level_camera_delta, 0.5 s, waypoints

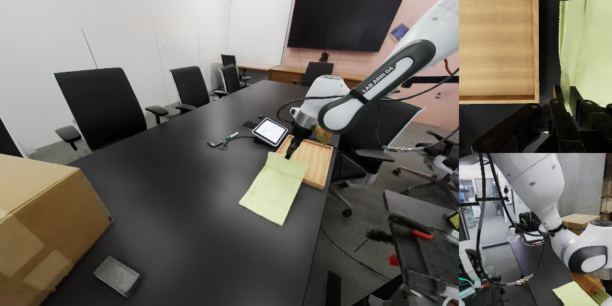R 280 436 611, -14 98 11, -54 2 -84, 8. Camera 574, 1 57 82, 100 -2 0

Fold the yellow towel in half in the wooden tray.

R569478525501499504493
